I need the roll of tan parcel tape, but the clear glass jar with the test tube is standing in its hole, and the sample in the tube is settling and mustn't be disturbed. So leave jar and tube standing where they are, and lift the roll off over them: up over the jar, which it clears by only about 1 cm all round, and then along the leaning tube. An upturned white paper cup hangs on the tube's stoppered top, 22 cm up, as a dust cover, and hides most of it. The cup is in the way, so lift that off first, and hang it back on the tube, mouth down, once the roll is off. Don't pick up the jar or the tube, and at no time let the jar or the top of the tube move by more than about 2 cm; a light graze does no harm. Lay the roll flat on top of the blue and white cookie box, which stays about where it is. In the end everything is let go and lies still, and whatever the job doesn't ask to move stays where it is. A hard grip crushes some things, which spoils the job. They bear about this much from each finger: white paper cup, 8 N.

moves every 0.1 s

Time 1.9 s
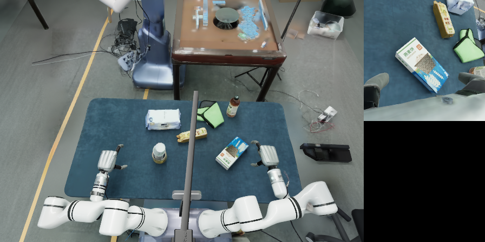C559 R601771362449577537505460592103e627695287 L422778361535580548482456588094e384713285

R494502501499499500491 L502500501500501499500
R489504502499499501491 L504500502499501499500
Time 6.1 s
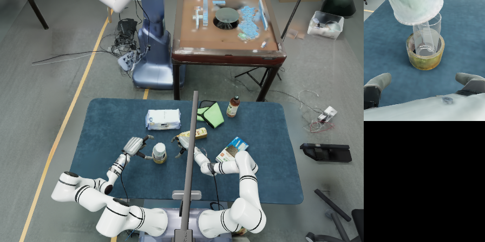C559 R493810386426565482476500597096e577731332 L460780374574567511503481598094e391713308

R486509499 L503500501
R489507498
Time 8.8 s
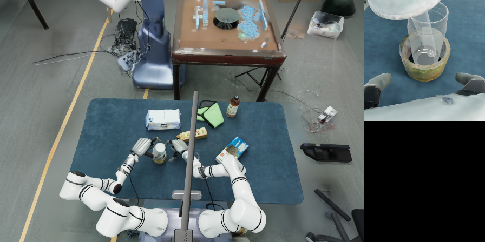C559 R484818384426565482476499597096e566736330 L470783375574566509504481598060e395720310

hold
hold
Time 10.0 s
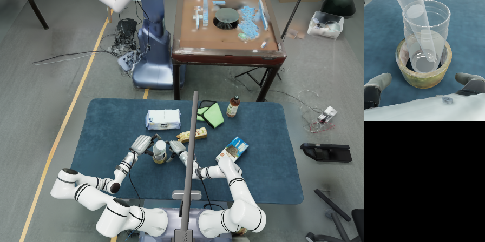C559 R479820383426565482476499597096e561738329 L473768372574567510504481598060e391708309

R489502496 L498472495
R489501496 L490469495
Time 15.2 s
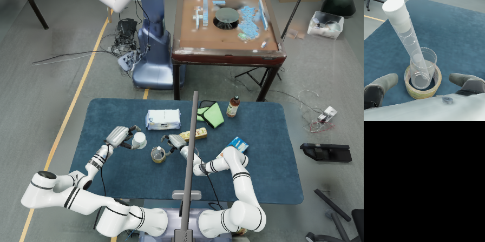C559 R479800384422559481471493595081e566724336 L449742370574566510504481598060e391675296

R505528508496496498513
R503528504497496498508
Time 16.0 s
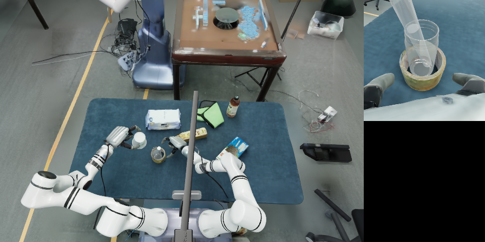C559 R479813386424559473466498594088e564733333 L449742370574566510504481598060e391675296

R500508498
R500508499
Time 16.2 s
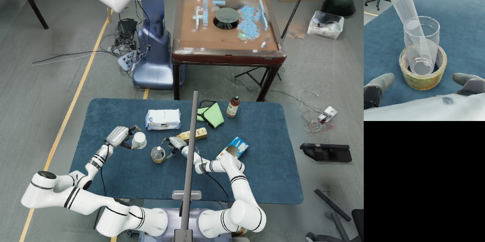C559 R479814386424559473465498594088e563733332 L449742370574566510504481598060e391675296

R500508499499499499500
R501509499
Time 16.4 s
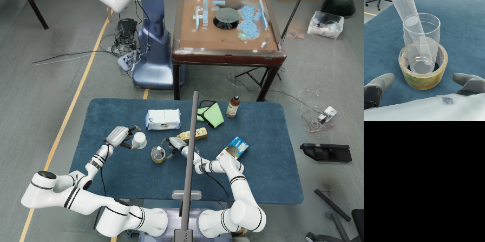C559 R479816386424559472465499594088e563734332 L449742370574566510504481598060e391675296

R501506499
R500504498
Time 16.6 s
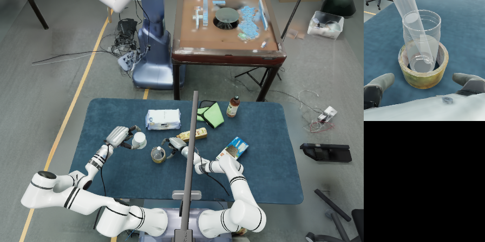C559 R479817386424559472465499594088e562735331 L449742370574566510504481598060e391675296

R500502499
hold
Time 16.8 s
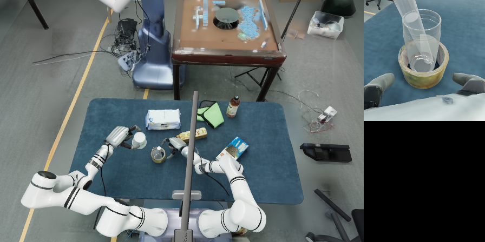C559 R479817386424559472465499594088e562735331 L449742370574566510504481598060e391675296

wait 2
R497504498
R494506496
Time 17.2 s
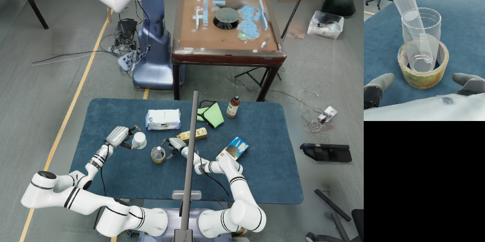C559 R479818386424559472465499594088e562736331 L449742370574566510504481598060e391675296

R490507494
R489506495
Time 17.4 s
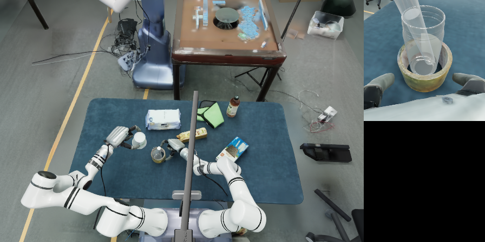C559 R477819384425559472464499593088e560737330 L449742370574566510504481598060e391675296

R490505497
R492502497
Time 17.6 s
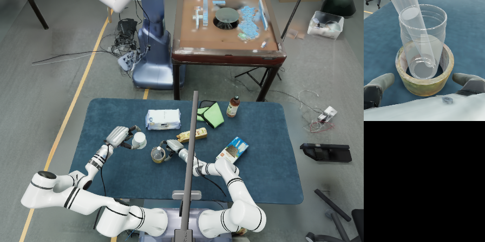C559 R475820384425559472464500593088e558738329 L449742370574566510504481598059e391675296

R493500497
R492499498
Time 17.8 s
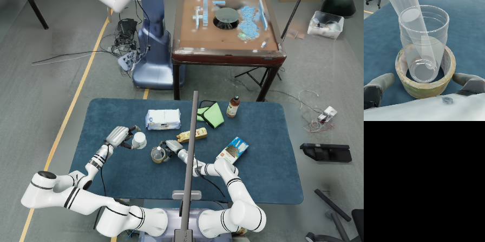C559 R474821383425559471464500593088e557739328 L449742370574566510504481598059e391675296

R493499499
R494499499
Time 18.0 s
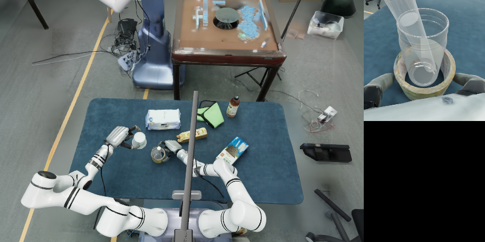C559 R472820383425559472464499593088e556739328 L449742370574566510504481598059e391675296

R494499498
R496499498500500500471
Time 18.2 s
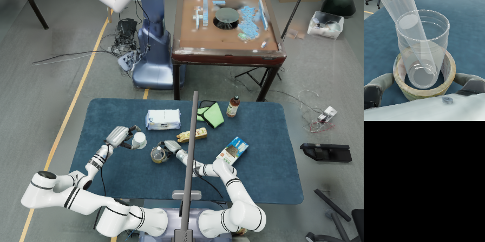C559 R472820382425560472464500593086e555739328 L449742370574566510504481598059e391675296

R498499499500500501471
R499499500500500501483
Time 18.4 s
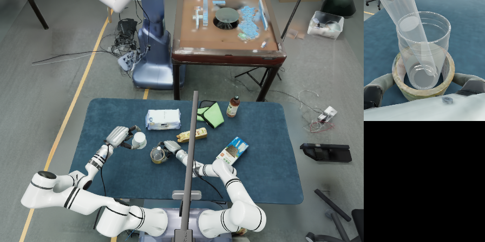C559 R471820382425559471464500593084e555739328 L449742370574566510504481598059e391675296

R500499501500500500483
R500499502500500500483
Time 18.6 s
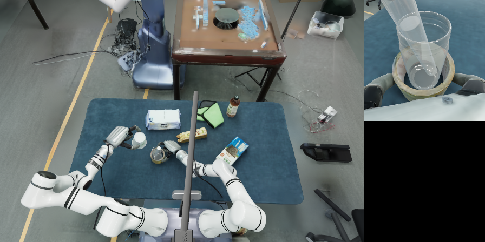C559 R471820382425559471464500593084e555739328 L449742370574566510504481598059e391675296

hold
hold
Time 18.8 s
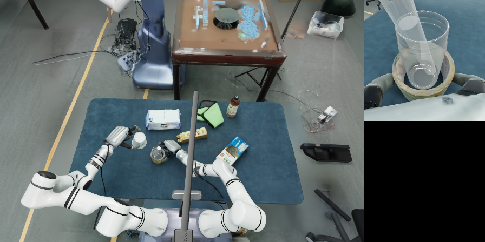C559 R471820382425559471464500593084e555739328 L449742370574566510504481598059e391675296

hold
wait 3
R500498499
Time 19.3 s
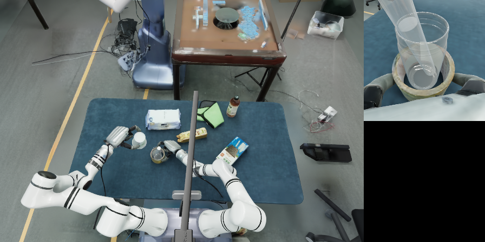C559 R471820382425559471464500593084e555739328 L449742370574566510504481598059e391675296

R500495499
R499490500
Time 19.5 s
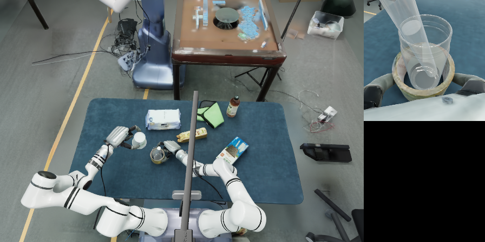C559 R471819382425559471463500593084e556738329 L449742370574566510504481598059e391675296

R499487501
R499489500
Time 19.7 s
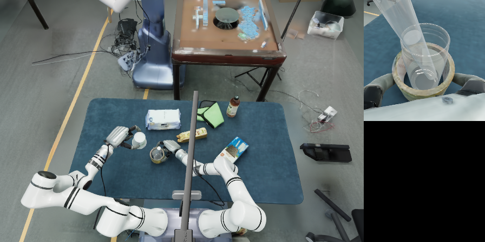C559 R471817381425559471464500593084e557736330 L449742370574566510504481598059e391675296

R500492500
R500495500
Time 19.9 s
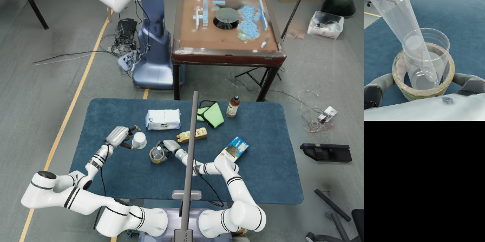C559 R470816381425559471464500593084e557735331 L449742370574566510504481598059e391675296

R500498501
R501499502
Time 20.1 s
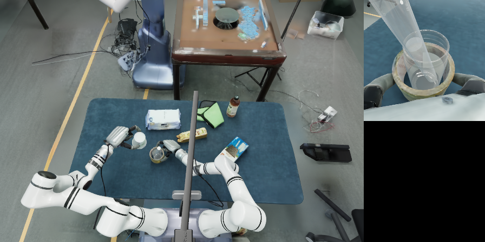C559 R470815381425559471464500593084e557735331 L449742370574566510504481598059e391675296

R501499502
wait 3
R500496500
R500492500
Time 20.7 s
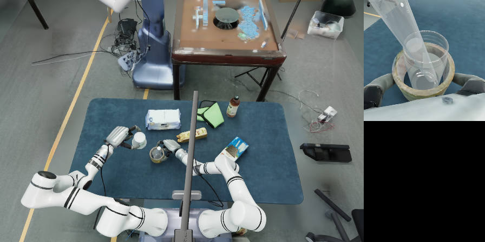C559 R471814381425559471464500593084e558734332 L449742370574566510504481598059e391675296

R500483500501500502490
R501477500502500502490
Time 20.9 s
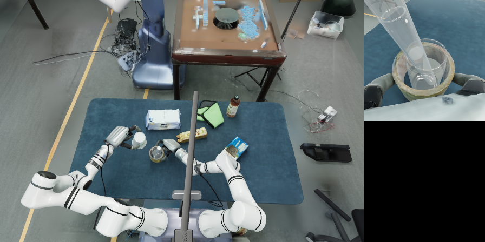C559 R470811381424559471463498593084e559731333 L449742370574566510504481598059e391675296

R502474500503501503490
R501472500503501503490
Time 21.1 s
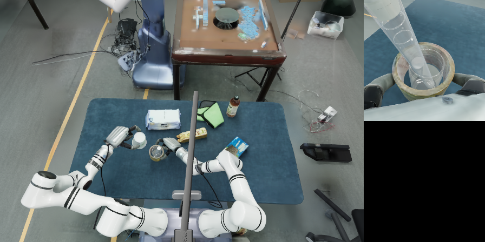C559 R471805381423558473464496593084e561728334 L449742370574566510504481598059e391675296

R502473498503500504490
R503473498504500505490
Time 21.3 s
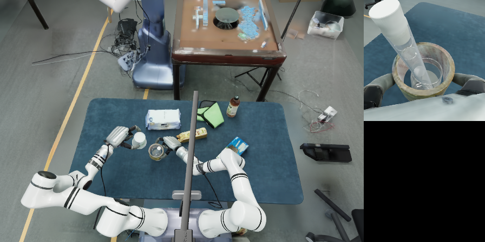C559 R471800380421556474464492593084e564726335 L449742370574566510504481598059e391675296

R505475497504500504490
R505475497504500503490
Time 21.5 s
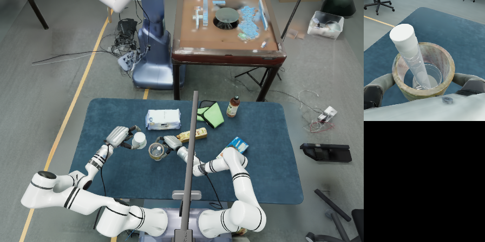C559 R472795379420555476464489593084e566724336 L449742370574566510504481598059e391675296

R506473495
R508472493
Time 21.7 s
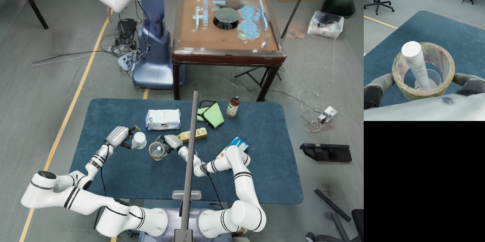C559 R473789378420555476464487592084e568721337 L449742370574566510504481598059e391675296

R509468493
R508464493
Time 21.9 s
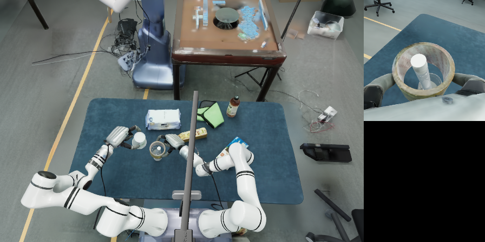C559 R475783376420555476464487593084e571715338 L449742370574566510504481598059e391675296

R508459493499500500490
R508456493498500499490
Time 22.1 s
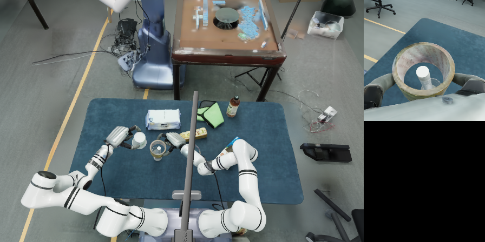C559 R477775375420555476464489593084e574707339 L449742370574566510504481598059e391675296

R512456495
R515458496499500499490
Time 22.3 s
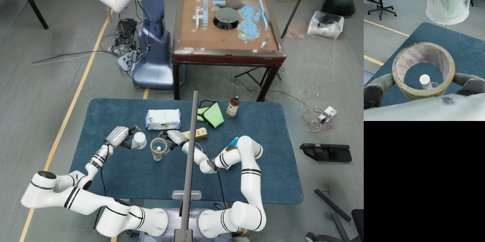C559 R479766374420555475464490593084e576699338 L449742370574566510504481598059e391675296

R524467501
R529471503
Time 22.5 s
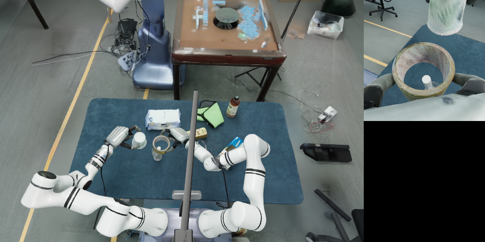C559 R484759374420555475464490593084e581691336 L449742370574566510504481598059e391675296

R526482503
R517488502
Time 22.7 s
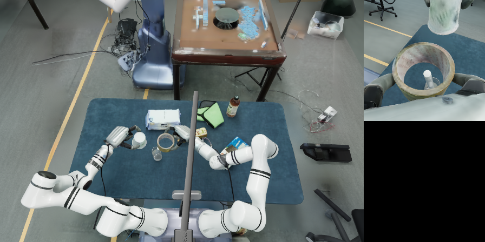C559 R489756375420555476465490593084e586687334 L449742370574566510504481598059e391675296

R507496499
R502499500
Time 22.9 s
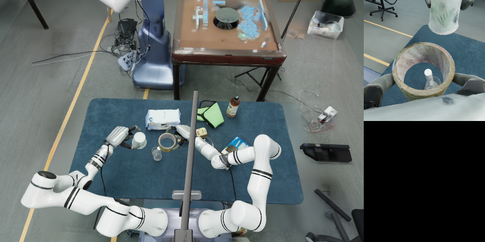C559 R490755375420555475464490593084e587686333 L449742370574566510504481598059e391675296

hold
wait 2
R507503501500501500490
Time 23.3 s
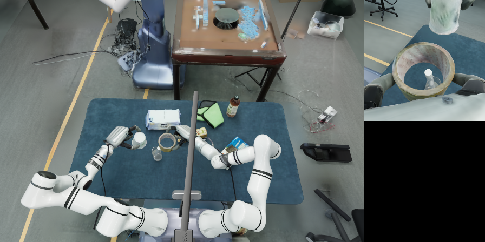C559 R490755374420555475464490593084e588687333 L449742370574566510504481598059e391675296

R515506502
R526511504499504499490
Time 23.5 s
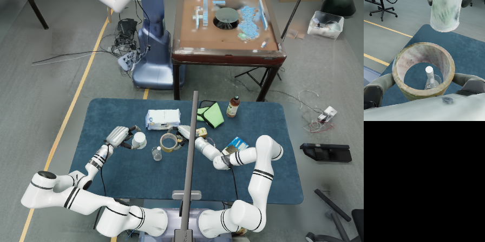C559 R494756375420555476465490593084e590688332 L449742370574566510504481598059e391675296

R533515505499505499490
R534515505499504499490
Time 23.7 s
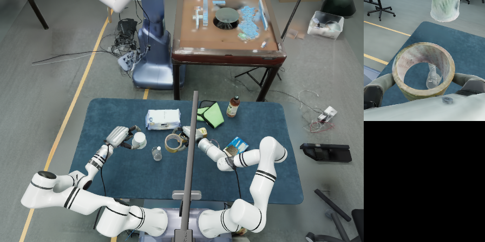C559 R500759375420555478468491594084e594689331 L449742370574566510504481598059e391675296

R534515506499504499490
R534516506499504499490
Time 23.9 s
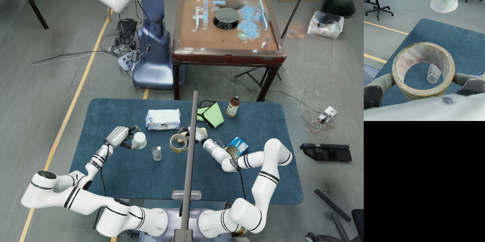C559 R507762376419555480471492595084e599690328 L449742370574566510504481598059e391675296

R536517506499505498490
R525512504499504498490
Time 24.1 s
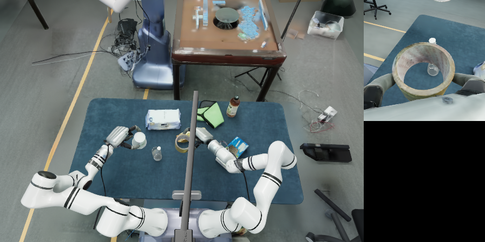C559 R513765377419556482474493596084e602692326 L449742370574566510504481598059e391675296

R524511503499503499490
R529512504499503500490
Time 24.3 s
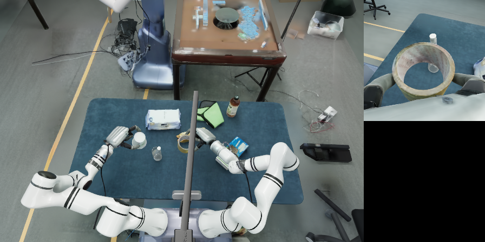C559 R517766377419556483475493597084e605693324 L449742370574566510504481598059e391675296

R537517506499505499490
R525512504500503498490
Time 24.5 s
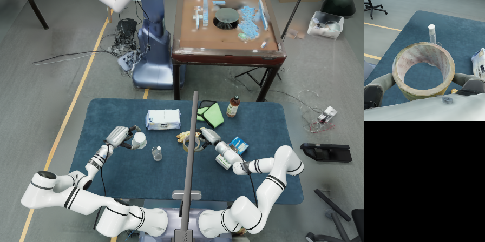C559 R524769378419556485478494597084e608694321 L449742370574566510504481598059e391675296

R524511503499503499490 L504502500
R529512504499503499490 L508504499
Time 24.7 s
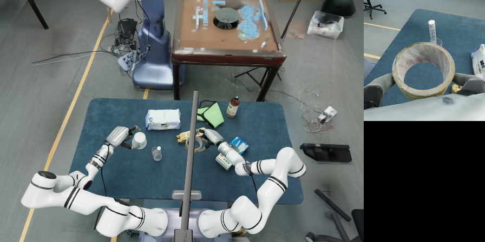C559 R528771379418556486480495598084e610695319 L450743370574567510504481598059e391675296

R537517506499505498490 L512505499
R524511503500503499490 L508502500
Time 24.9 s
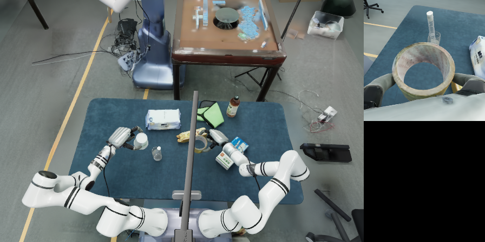C559 R535773379418557489483495598084e613696317 L452744370574567510504481598059e391676297

R524512502499503499490 L514506499
R529514503499503499490 L522510498
